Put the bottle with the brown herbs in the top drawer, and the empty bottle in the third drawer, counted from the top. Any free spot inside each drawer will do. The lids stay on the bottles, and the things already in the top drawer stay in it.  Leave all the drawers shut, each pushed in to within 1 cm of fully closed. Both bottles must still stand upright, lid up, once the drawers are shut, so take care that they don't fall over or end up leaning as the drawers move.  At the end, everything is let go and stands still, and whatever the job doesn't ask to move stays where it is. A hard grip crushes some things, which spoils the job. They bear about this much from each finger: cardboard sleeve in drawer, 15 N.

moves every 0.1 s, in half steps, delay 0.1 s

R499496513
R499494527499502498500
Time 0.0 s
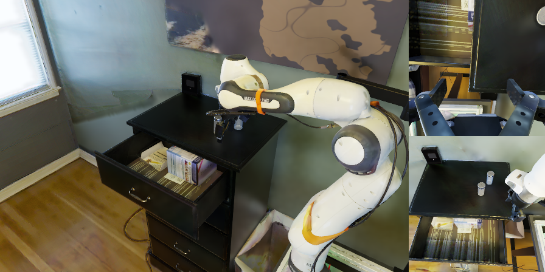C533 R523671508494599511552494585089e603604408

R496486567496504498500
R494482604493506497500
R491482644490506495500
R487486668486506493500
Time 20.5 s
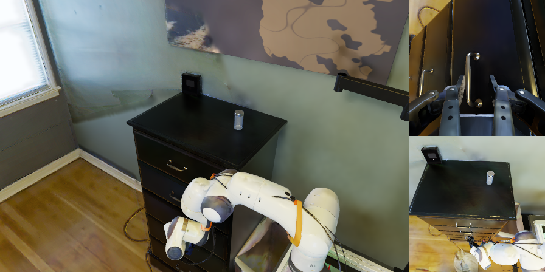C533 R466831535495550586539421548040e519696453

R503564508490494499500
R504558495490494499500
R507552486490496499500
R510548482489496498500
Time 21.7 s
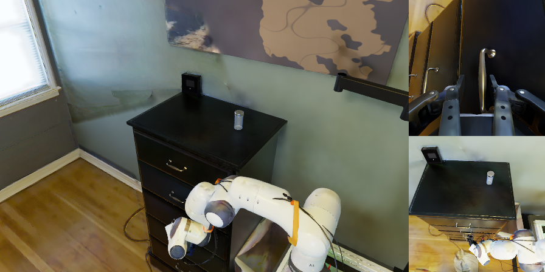C533 R466840538493554584537424553040e523705456

hold
hold
hold
R503498501
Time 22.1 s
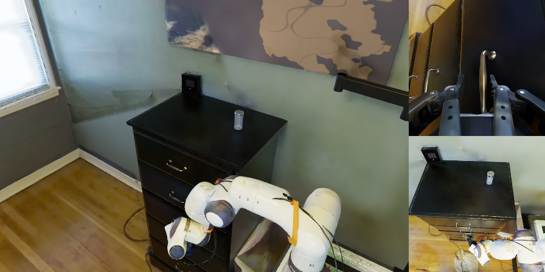C533 R465840538492554584537424553040e523705456

R503498501
R503498501
R503498501
R503498501
R503498501
R503498501
R503498501
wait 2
R502498499502500499460
R502498499502500499460
R502498499502500499464
R501498497500500500473
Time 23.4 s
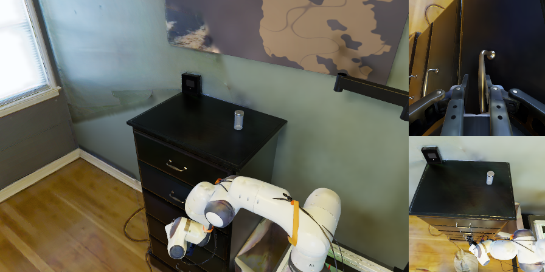C533 R466839538493554584537423552022e523705456

R499504491497500499482
R496510483497498499491
R496510486497498499491
R497510485497498499491
R497510485
R496510486
R496510486
R496510486
R490510478
R485510469
R467510445496498500491
R450510423
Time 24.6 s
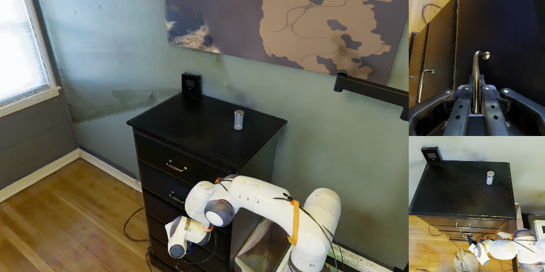C533 R466838539493553585537423551009e523704455

R431510394495500503491
R417510375492500503491
R410510365492500503491
R410510365492502503491
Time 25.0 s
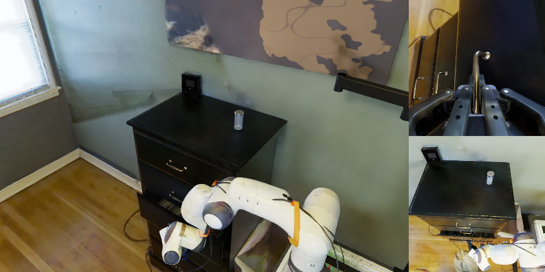C533 R458838528492554584538424553009e520704451

R415510372492502503491
R420510380495504503491
R425510389497506502491
R429510394498506501491
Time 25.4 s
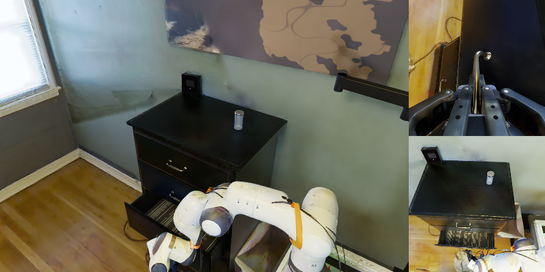C533 R444838509488557581538427557009e517705444

R436510401500506500491
R440510408500506500491
R457510430500508500491
R470510450500508500491
